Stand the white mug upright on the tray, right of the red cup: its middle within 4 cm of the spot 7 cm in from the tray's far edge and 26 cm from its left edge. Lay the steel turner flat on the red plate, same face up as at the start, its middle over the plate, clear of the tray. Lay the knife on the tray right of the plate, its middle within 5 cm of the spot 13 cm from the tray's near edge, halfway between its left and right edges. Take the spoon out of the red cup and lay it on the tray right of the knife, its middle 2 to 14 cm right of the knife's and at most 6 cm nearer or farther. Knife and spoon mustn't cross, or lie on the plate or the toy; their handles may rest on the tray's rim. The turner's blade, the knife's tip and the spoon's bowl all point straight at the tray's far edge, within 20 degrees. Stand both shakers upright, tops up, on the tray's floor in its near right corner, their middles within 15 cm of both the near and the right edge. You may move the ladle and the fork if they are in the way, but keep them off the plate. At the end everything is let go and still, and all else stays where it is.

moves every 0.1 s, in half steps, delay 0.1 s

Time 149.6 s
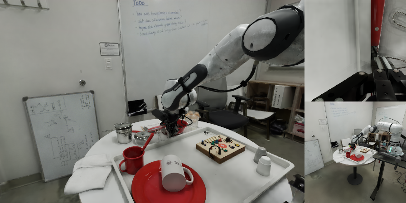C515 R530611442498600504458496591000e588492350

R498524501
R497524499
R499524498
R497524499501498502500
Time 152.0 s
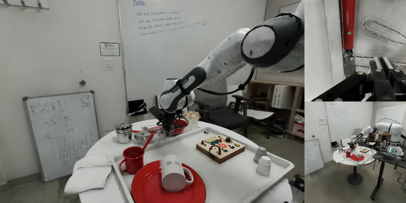C515 R523608448492599513458485590012e587495349

R475474465490498513513
R476480464488498514500e502450506
R476486464489498515500e502456506
R477486466491496515500
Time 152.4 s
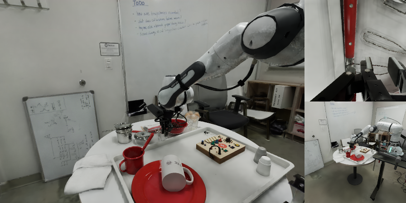C515 R520605444488599509459487590025e587491349

R482488473494496511500
R483488475494496511500
R481488475494496511500
R478488474494496511500
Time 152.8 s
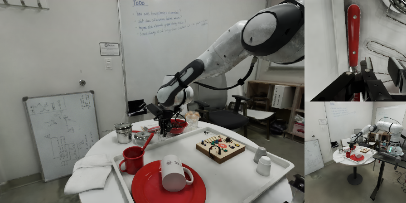C515 R518605442486599507460488591025e587490349

R478488474495494513500
R483488479494494511500
R489490483496496510500
R495490487495496509500
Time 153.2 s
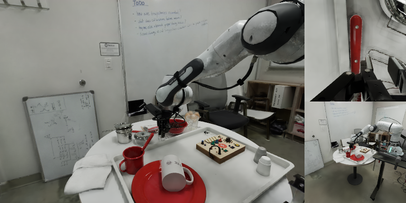C515 R515605441484598506459488591025e587489349

R497490488497496508500
R497490488497496508500
R497490488497496508500
R497492488496496506500
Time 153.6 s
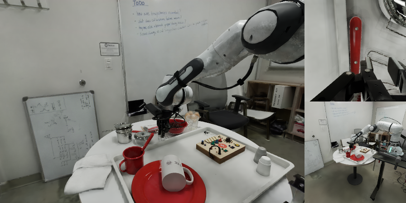C515 R515604441482598505459488590025e587489349

R501496487
R502502488
R501504491
R500506496
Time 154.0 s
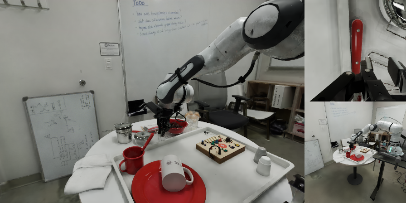C515 R515603439480598503458488590025e588486350

R500504500
hold
R500500504
R500500504
R500500504
R500500504
R500500504
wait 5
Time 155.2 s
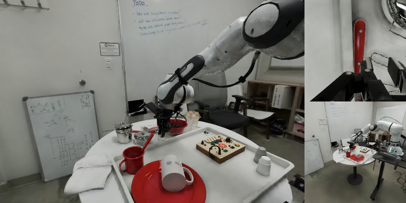C515 R515603439480598503458488590025e588486350

hold
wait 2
R494500496497516499500
R488496492496532500500
R483490490493546499500
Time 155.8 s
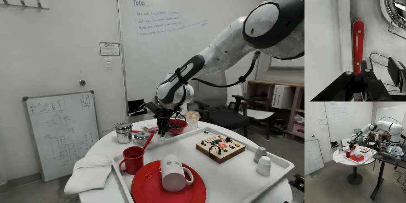C515 R515603439480598503462489592025e587486350

R477486488493552499500
R476482489492554497500
R477478488492556497500
R480478489490556498526
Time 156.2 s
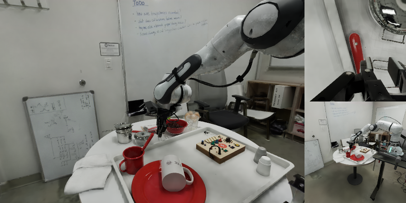C515 R512602437480598504483493598025e585486348

R484478487490556498526
R486480488490558496524
R488482488488558497514
R487486486488558497506
